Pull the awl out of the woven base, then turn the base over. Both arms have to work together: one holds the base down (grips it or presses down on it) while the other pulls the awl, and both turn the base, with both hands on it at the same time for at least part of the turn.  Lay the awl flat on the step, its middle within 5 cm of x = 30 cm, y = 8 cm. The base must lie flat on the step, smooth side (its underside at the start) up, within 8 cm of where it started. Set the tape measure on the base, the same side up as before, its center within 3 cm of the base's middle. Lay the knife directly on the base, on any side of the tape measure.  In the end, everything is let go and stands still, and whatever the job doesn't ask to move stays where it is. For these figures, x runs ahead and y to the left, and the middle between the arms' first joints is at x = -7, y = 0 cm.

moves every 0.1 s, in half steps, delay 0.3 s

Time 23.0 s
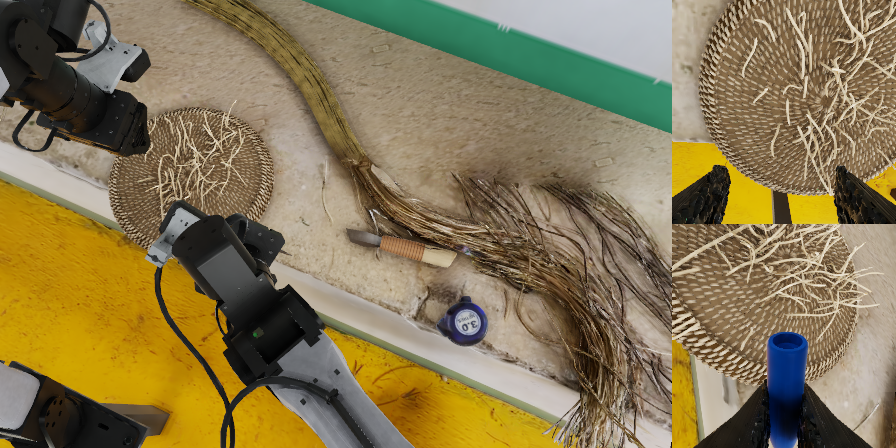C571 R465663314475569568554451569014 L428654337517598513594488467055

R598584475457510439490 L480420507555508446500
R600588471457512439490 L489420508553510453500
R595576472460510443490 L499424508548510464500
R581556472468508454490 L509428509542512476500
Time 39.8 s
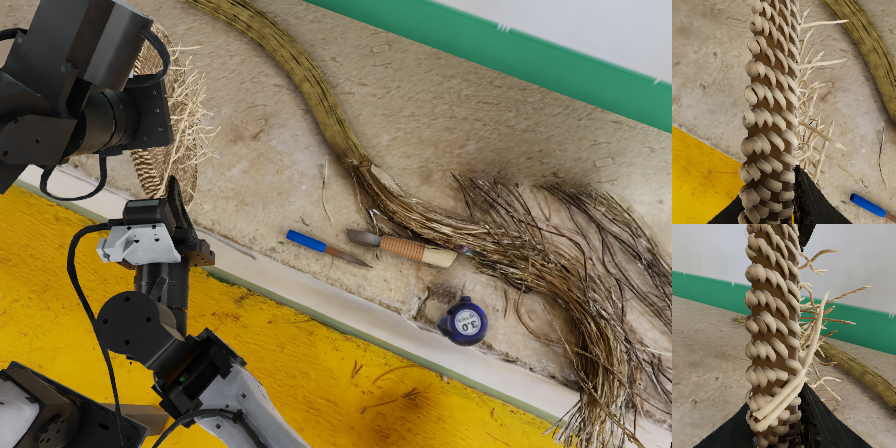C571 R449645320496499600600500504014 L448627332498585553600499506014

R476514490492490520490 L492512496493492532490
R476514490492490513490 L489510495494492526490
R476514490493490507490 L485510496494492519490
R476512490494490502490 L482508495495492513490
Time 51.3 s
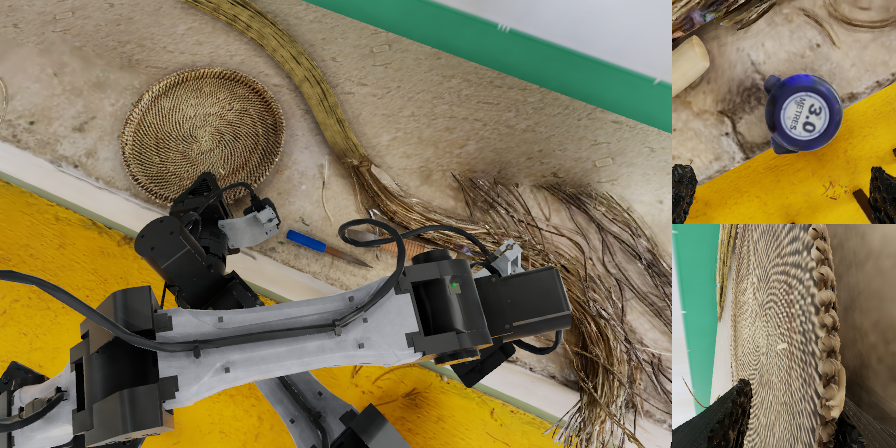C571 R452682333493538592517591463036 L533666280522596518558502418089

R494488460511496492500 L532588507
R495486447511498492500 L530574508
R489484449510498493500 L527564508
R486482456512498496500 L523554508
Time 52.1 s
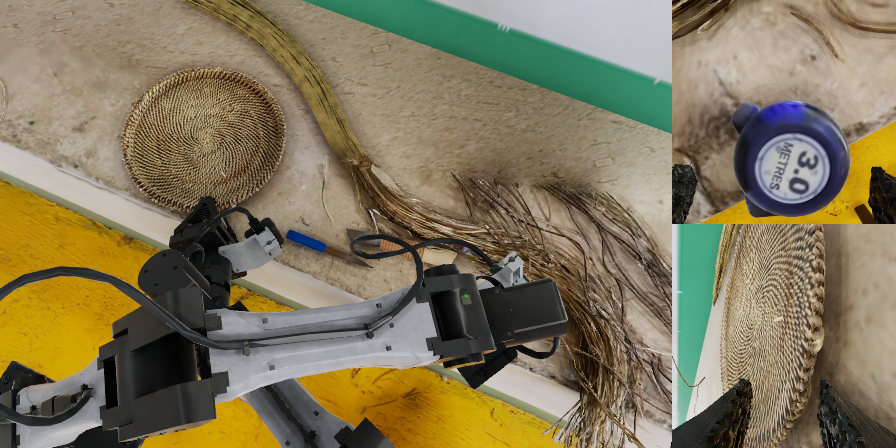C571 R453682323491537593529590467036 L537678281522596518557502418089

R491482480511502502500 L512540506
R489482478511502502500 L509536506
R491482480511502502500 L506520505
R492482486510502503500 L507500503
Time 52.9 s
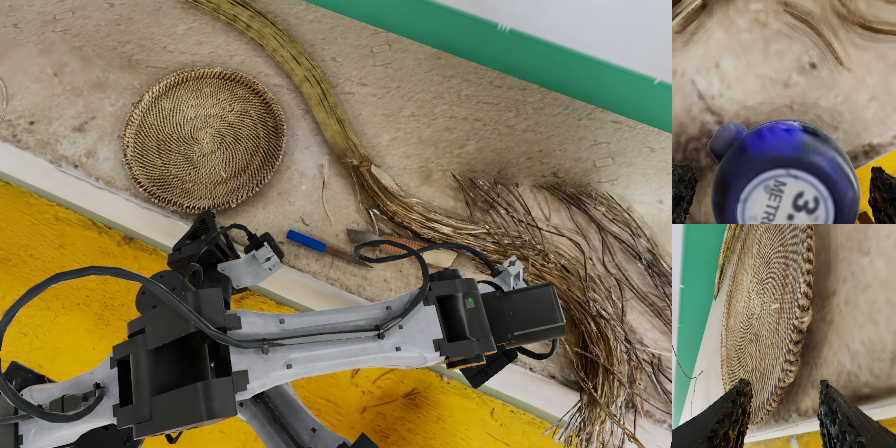C571 R453681319492536593532589468036 L539683281522596518557502418089

R490490497508502504500
R490492497508502504500
R494496499505502504500
hold
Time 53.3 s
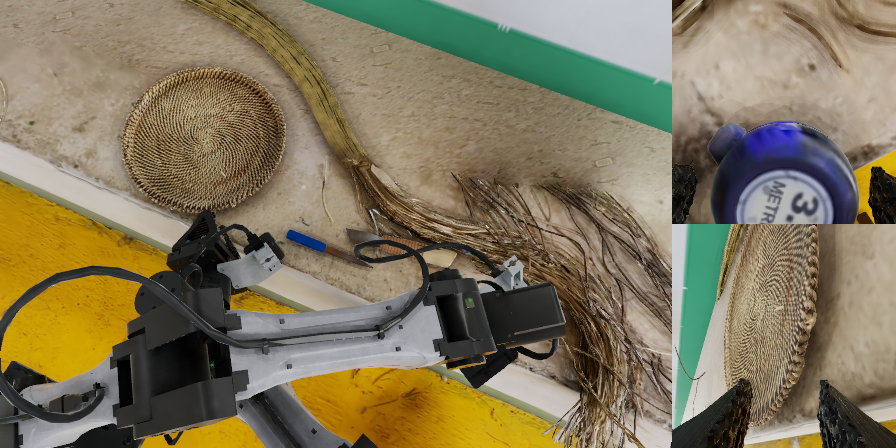C571 R453679319492534594531590469036 L539683281522596518557502418089

R503508500
R503512500
R503512500
R502514499
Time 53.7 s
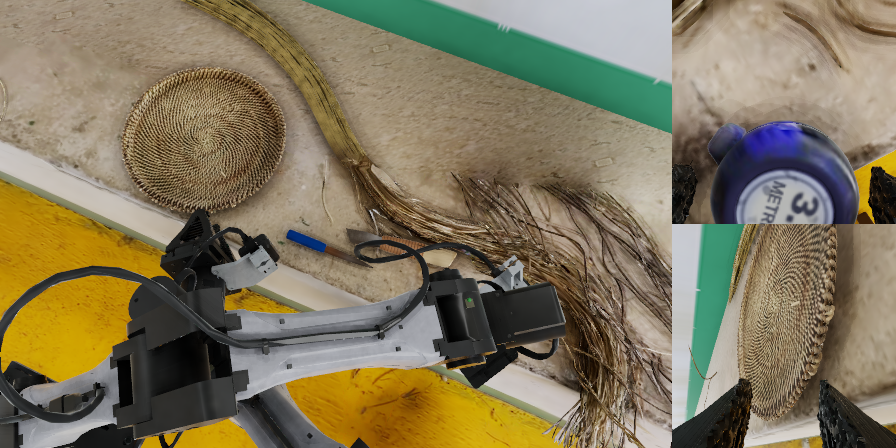C571 R452677318492531595529592472036 L539683281522596518557502418089

R502512499
R503512500
R503512500
R502512499
R502512499
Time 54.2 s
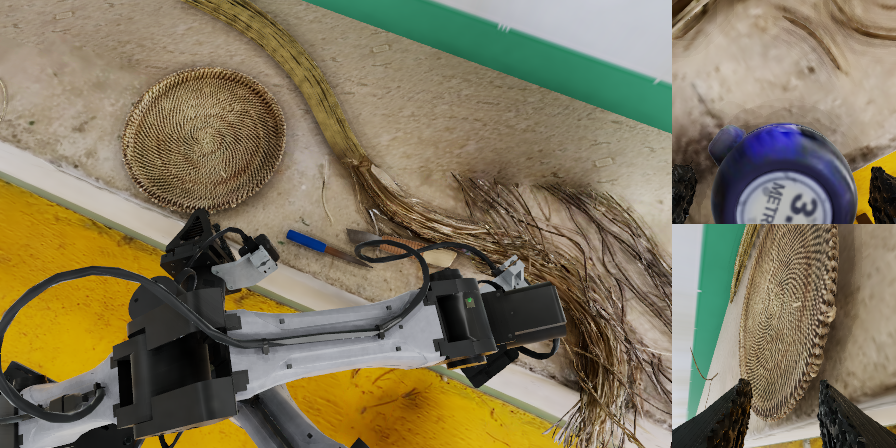C571 R452677318492531595529592472036 L539683281523596518557502418089

R502512499
R502512499
R502512499
R500512500
R500512500
R500510500
R500510500
R500510500
R505510479499494498500 L498500501500498500460
R510508461499490498500 L498500501500498500460
R516502435499482498500 L500500500500498500460
R509466423502474503500 L500500500500500500460
R507456427504474502500 L500500500500500500460
R493422431511472512500 L498500501500500500460
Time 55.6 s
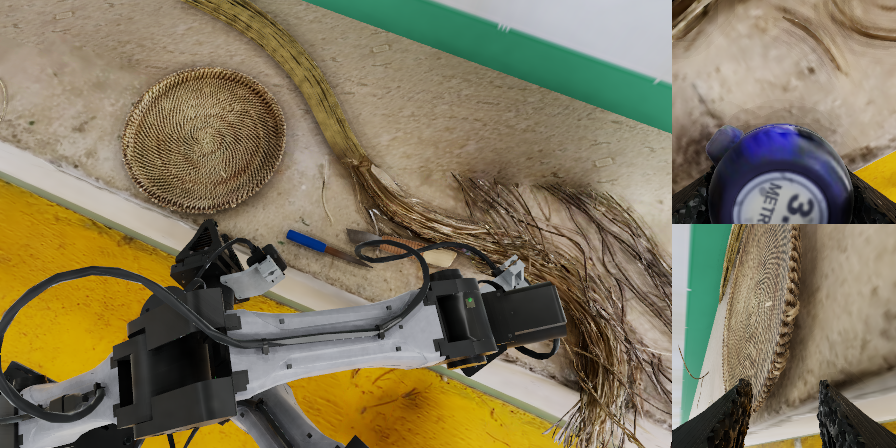C571 R455684313491534594531590471035 L539683281523596518558502418057

R482396432517470517500
R480394436518470519500
R480400433518470519500 L498484501
R485412430517468517500 L495468503
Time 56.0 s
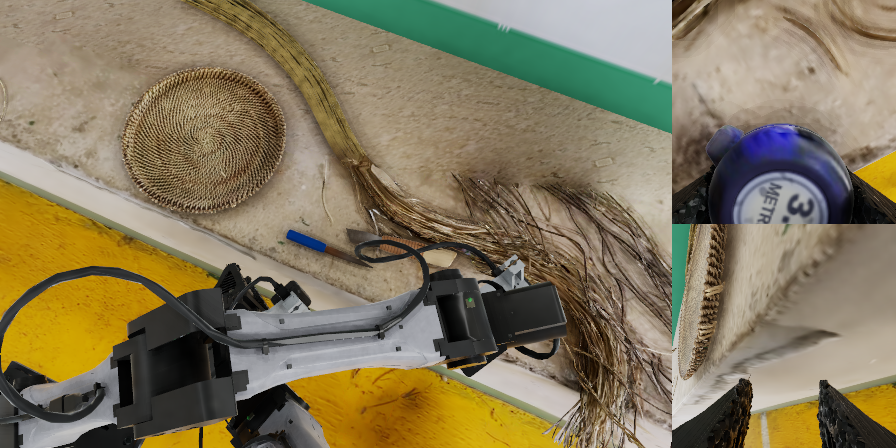C571 R462690299484541590539586468035 L539683281523596518558502418057

R488418430516470516500 L497456502
R484418445516474516500 L482440515500496497490
R477416460516478516500 L467428530500494497490
R479418466516480516500 L453414541499492496490
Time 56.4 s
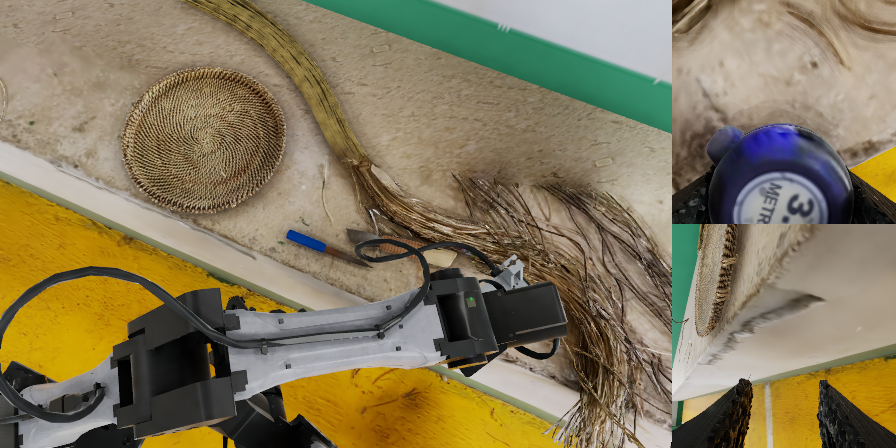C571 R465687287473541587541587472035 L538682281521596518558503418057

R478424479513484515500 L439406553501490494490
R478428489513488515500 L433404554501490492490
R474430498514490512500 L431414551503492490490
R477432499514492512500 L430430550501492492490
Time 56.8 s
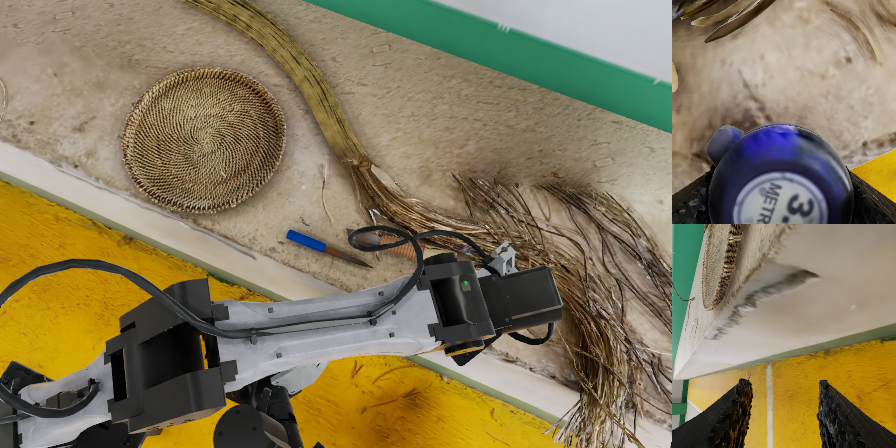C571 R466685280466539586541588476035 L533678286518597519561504421057

R479434498512492511500 L431442551501494492490
R479434498512492511500 L435446553503494490490
R480442499511494512500 L438448554504496488490
R488462501507496507500 L443446555504496485490
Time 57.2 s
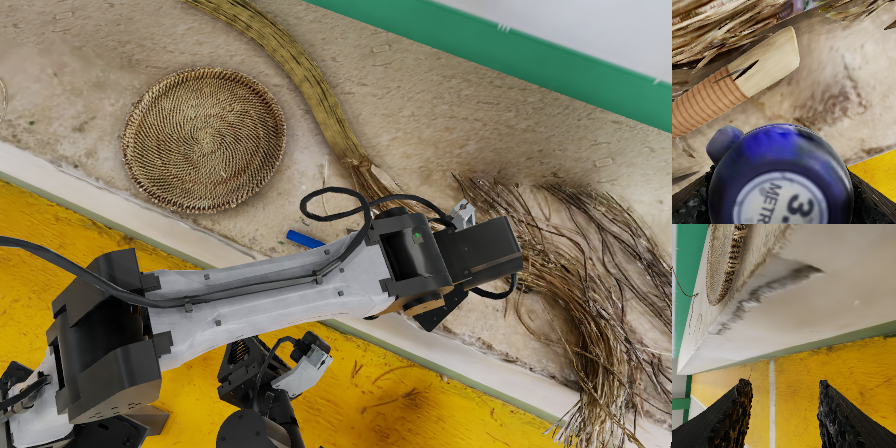C571 R465684280465538585541588477035 L521671295515597520568505427057

R494488499 L448446554506498484490
L450448555505498482490
R502504499 L449454553505498482490
R502504499 L449458553503498483490
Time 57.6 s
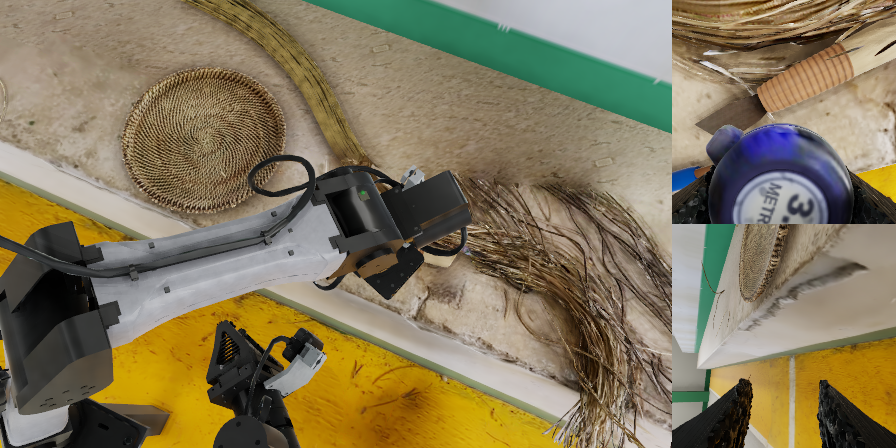C571 R462676280461532586537592483035 L508669305511597521574506433057

R502504499 L449460553504500485490
R502504499 L449460553506500484490
R502504499 L448462551506500484490
R502504499 L448462551506500484490
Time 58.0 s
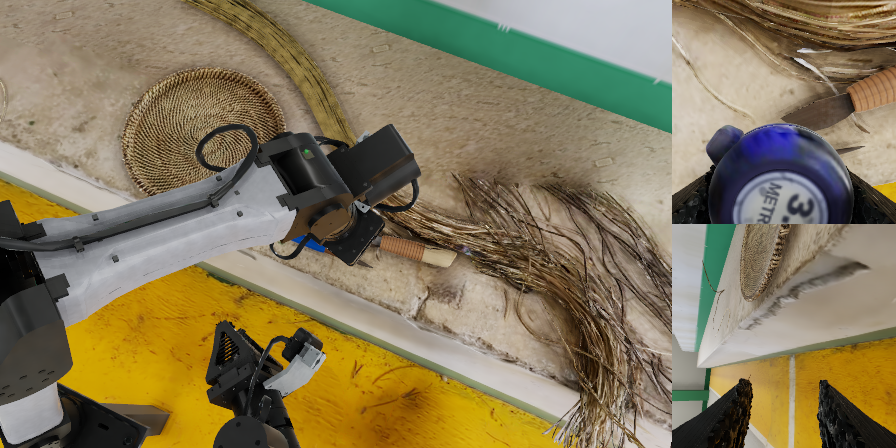C571 R462676280460532586537591483035 L496668314509597522578506438057

R502504499 L449460553506500484490
R502504499 L451462552506500484490
R503504500 L448464551506500484490
R503504500 L448466551507502485490
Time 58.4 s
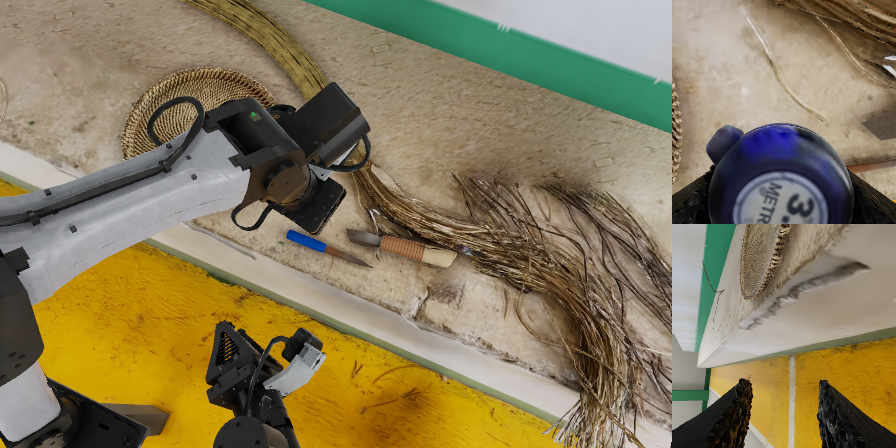C571 R462676280460532586537591483035 L485667323508597522582506444057

R501504502 L448466551508502484490
L451466552508502484490
L449468553508502484490
L450468555510500486490
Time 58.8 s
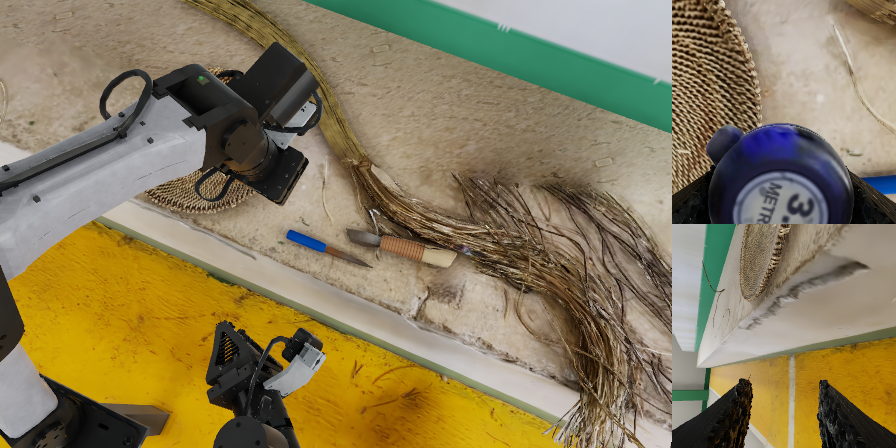C571 R462676280460532586537591483035 L473667333506597522586506449057

L450470555510500486490
L451474556510502486490
L454476559510502486490
L458492562511502488490
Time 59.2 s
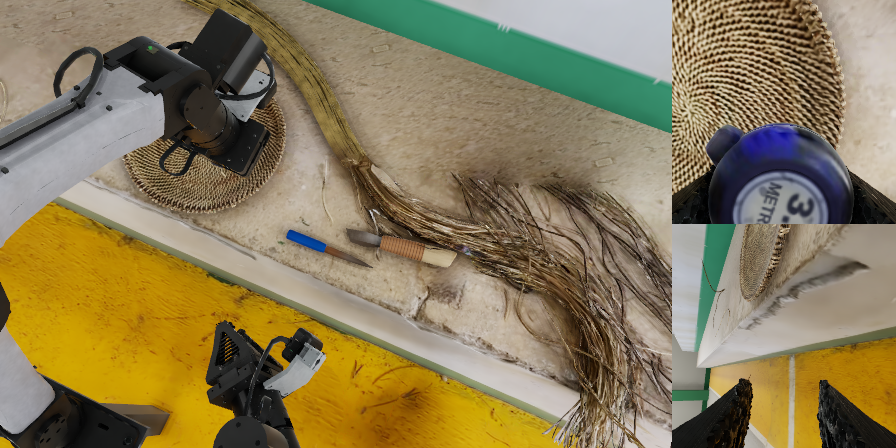C571 R462676280460532586537591483035 L461667341505597522589505455057

L463508563511502488490
L474520560511504488490
L492534545511506488490
L510536528511510488490
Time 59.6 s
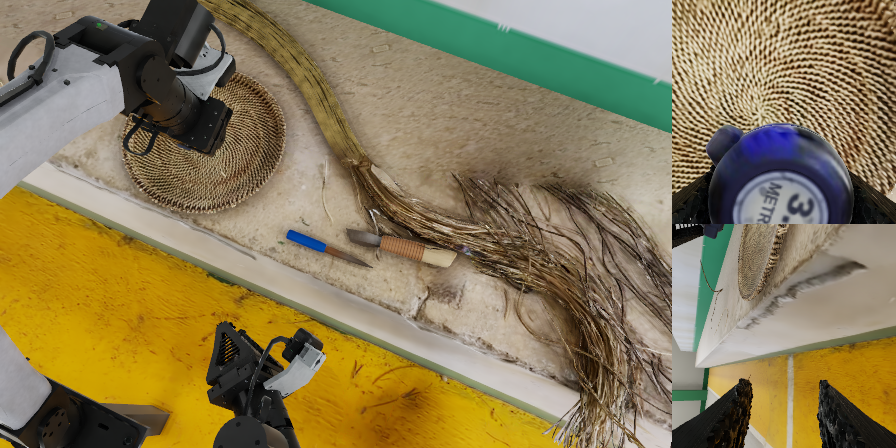C571 R462677280461532586537591483036 L449668348505597523592505461057

L520538515509512489490
L524532510508512490490
L522526511508510490490
L521520509508510490490
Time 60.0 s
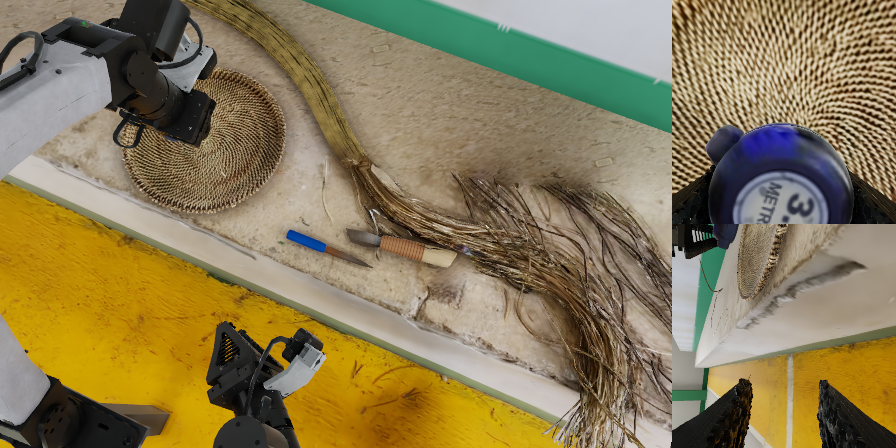C571 R462677280461532586537591483036 L445674353505597524593505463057

L521518509508510490490
L520516508506510491490
L519518506506510491490
L518518505506510491490
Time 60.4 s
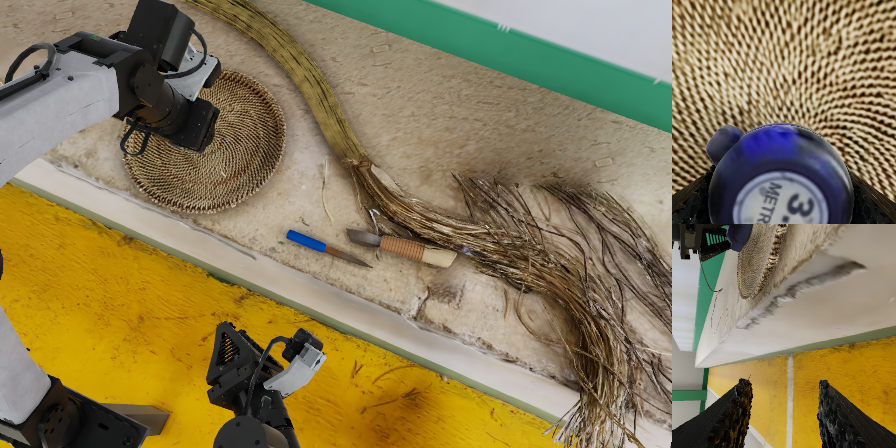C571 R462677280461532586537591483036 L445678353505597525593504463057

L518518505506510491490
L518512505506508491490
L519506506506508491490
L518506505506508491490
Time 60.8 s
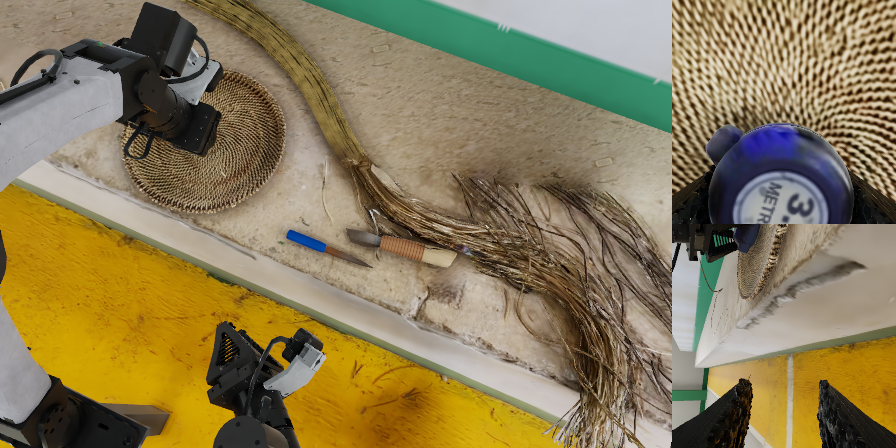C571 R462677280461532586537591483036 L445681353506597525593505462057

L519506506506508491490
L519506506506508491490
L519506506506508491490
L518506505506508491490
L518506505506508491490
L519506506506508491490
L518506505504508492490
L518506505504508492490
L518506505504508492531
